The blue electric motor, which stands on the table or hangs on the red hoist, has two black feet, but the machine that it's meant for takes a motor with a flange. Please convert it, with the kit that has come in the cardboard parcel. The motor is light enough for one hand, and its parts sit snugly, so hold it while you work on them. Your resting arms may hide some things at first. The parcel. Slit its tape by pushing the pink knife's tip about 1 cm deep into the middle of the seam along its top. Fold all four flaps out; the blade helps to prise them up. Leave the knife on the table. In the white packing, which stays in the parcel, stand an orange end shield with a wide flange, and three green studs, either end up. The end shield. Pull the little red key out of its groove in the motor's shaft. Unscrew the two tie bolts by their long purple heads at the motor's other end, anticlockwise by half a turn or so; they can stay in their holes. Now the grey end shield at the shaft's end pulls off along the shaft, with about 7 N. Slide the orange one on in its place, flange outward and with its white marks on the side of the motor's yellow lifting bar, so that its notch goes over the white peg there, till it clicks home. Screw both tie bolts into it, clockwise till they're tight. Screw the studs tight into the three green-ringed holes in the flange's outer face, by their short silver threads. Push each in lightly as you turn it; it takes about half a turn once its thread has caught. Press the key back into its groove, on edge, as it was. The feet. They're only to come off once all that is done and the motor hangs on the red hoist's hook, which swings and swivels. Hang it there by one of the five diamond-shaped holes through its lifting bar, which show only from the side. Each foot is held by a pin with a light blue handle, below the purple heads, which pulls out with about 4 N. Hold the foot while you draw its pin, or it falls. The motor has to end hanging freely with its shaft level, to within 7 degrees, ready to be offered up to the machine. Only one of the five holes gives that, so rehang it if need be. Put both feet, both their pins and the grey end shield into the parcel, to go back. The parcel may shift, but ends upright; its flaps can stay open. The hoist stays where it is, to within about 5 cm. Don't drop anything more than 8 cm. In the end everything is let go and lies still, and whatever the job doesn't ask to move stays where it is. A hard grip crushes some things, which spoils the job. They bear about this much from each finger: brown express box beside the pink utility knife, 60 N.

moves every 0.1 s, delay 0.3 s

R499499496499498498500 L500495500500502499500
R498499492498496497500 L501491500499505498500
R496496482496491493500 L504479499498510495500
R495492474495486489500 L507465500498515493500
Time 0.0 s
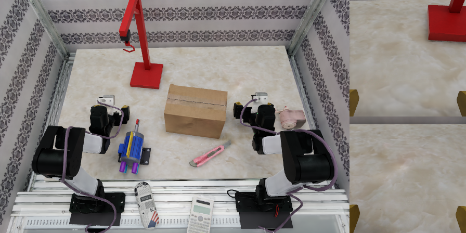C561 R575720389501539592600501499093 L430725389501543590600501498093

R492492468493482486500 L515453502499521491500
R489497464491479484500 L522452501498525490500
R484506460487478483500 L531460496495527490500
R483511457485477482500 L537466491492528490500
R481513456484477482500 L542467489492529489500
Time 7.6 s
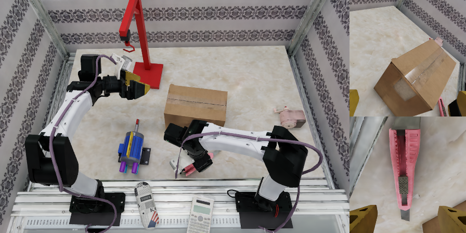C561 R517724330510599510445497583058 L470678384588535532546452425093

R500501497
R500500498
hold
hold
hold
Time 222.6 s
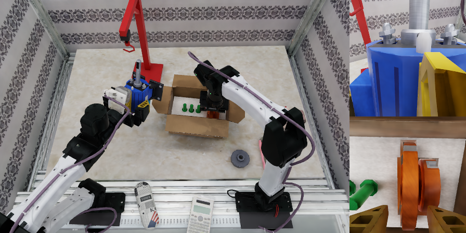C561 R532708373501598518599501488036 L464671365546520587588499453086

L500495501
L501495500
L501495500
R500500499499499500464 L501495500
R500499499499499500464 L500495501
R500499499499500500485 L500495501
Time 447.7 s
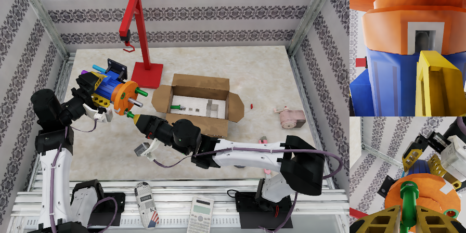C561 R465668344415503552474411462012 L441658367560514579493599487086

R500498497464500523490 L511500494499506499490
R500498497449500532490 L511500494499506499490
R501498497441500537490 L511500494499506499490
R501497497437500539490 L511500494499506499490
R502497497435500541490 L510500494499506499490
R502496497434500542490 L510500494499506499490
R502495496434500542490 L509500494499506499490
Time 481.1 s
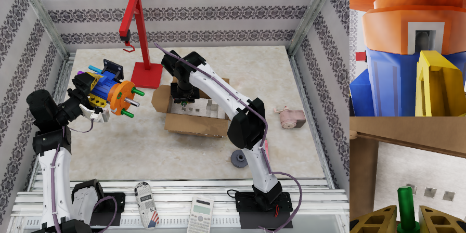C561 R505704380496599513600505494020 L438658367559514579494599487086

R506501499501585507490
R504504499501562504490
R503507499502539500490
R500513499502521497490
R498518500502511496490
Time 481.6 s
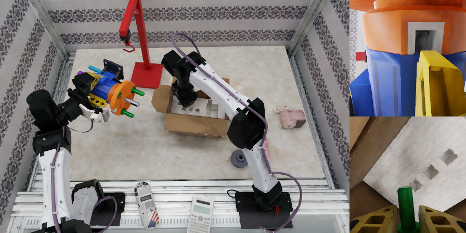C561 R505704380496599513548513413020 L438658367559514579494599487086

R497519500502506495490
R498521501502503495490
R498520501503502495490
R499518501503502495490
R499514501503501495490
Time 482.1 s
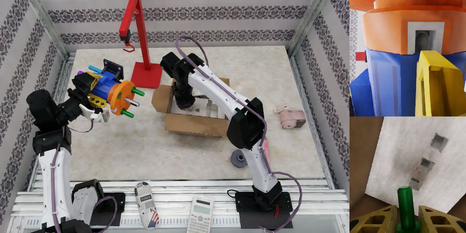C561 R504707380496599513525513404020 L438658367559514579494599487086

R500513501503501495490
R502516500503501495490
R503516499503501495490
R503514499503501495490
R501509501504501496490
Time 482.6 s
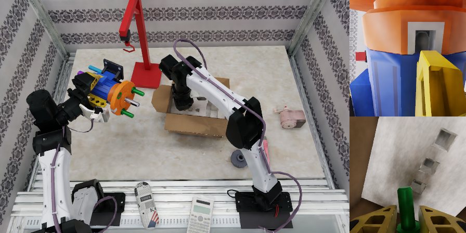C561 R502710381496599513524513404020 L438658367559514579494599487086

R501506501504501496490
R502505500504501495490
R503505499503501495490
R503505499503501495490
R504505499503501495490
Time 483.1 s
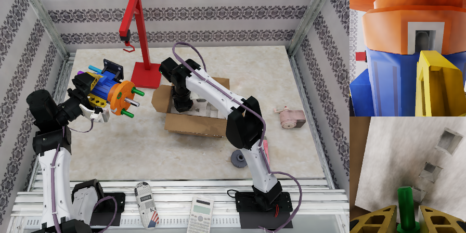C561 R502713381497599512524513404020 L438658367559514579494599487086

R504505499503501495490
R503504499503500495490
R503503500502500497490
R503502500
R503502500
R503502500
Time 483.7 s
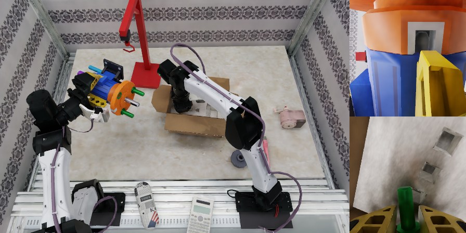C561 R502714380500599515525514404020 L438658367559514579494599487086

R503502500
R503502500500501500514
R503502500500501500509
R503502500500501499508
R502498501
R502498501
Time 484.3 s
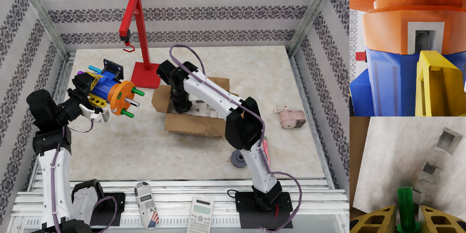C561 R502715380501599515525514404025 L438658367559514579494599487086

R502498501
R502493500
R502489500
R505480500
R508471499
R510467498
R513468495
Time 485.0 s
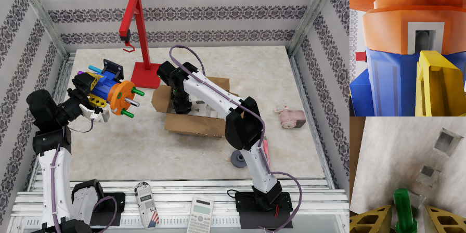C561 R503715380501599515524514404029 L438658367559514579494599487086

R513476494
R511481495
R510483497
R508483499
R507483500
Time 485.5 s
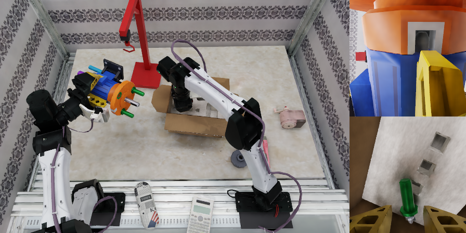C561 R503709380501599515524515404029 L438658367559514579494599487086

R507483500
R506485500
R504488498
R501491498
R499495499
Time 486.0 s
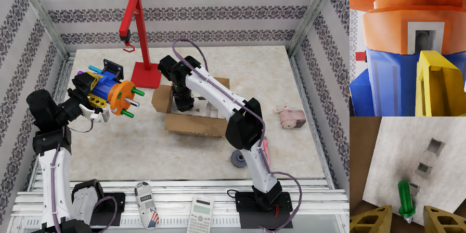C561 R505707380502599515524514404029 L438658367559514579494599487086

R499500499
R499502500
R499502500
R499502500
R499502500
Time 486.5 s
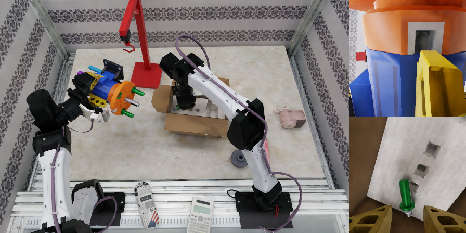C561 R506704379502599515524515404029 L438658367559514579494599487086

R499502500
R499502500
R499502500
R499502500
R499502500
R499502500
R499502500
R499502500
R499502500
R499502500
R499502500499477497500
R499501500499454493500
R499501500499435490500
R499501500499425489500
R499501500499421488500
R498501500499418488500
R498501500499417487500
R498501501499417487500
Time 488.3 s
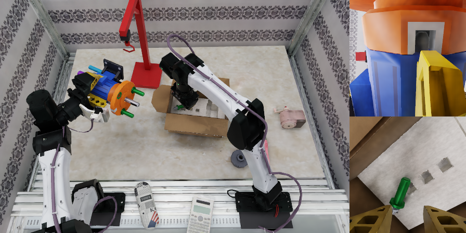C561 R506705379502599515574509434029 L438658367559514579494599487086

R498501501499417487500
R498501501499416487500
R498501501499416487500
R498501501499416487500
R498501501499416487500
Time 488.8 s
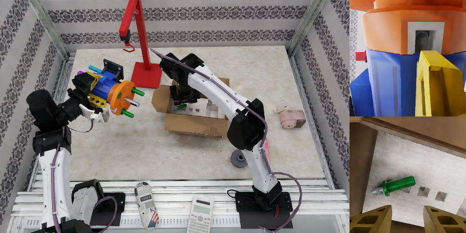C561 R506705379502599515597495525029 L438658367559514579494599487086

R497501500499416487500
R497501500499416487500
R497501500499416487500
R498501501499439494500
R498502501499463501500
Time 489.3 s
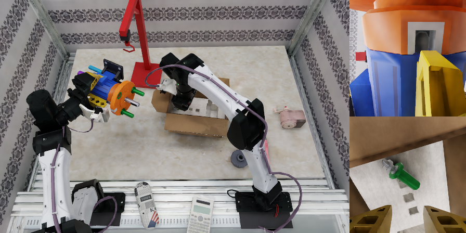C561 R506705380502599515530485594029 L438658367559514580494599487086

R499501503497483511500
R497497506496494520500
R494493508496500526500
R490493508496503529500
R485496506496502528500
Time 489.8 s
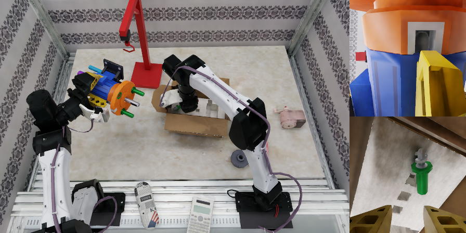C561 R508707379500599511473490596029 L438658367559514580494599487086

R481499506497502526500
R478505506499500520500
R477507506500499515500
R479503506501499511500
R481503506502499509500
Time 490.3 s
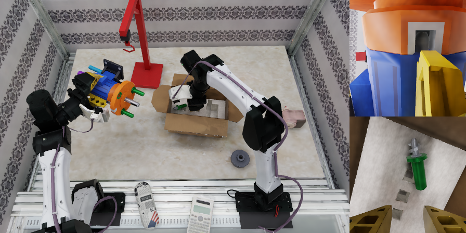C561 R511709380477597505481491598029 L438658367559514580494599487086

R483506504501499507500
R484508503500499506500
R485507503500500506500
R485508503499500506500
R486510502499500505500
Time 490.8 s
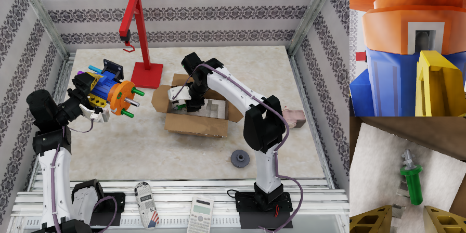C561 R508712381471596506481488598029 L438658367559514580494599487086

R485510501498500505500
R485511501498500505500
R486510500498500505500
R486510500498500505500
R487508499497500504500
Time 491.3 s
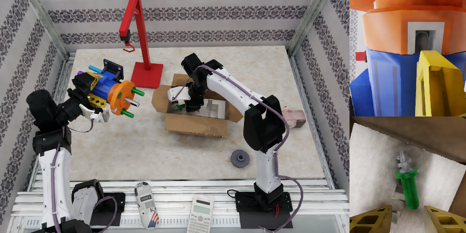C561 R507713382470595508481486597029 L438658367559514580494599487086

R486506499498500505500
R486506499497500505500
R486506499497500504500
R488506499497500503500
R491507500
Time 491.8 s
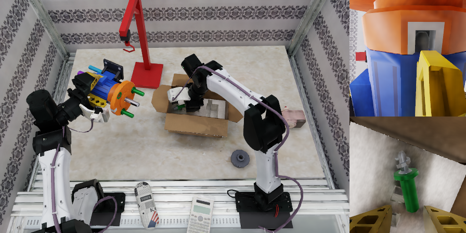C561 R507714382469595508482486597029 L438658367559514580494599487086

R494504501
R497501502
R498501502
R499501502
hold
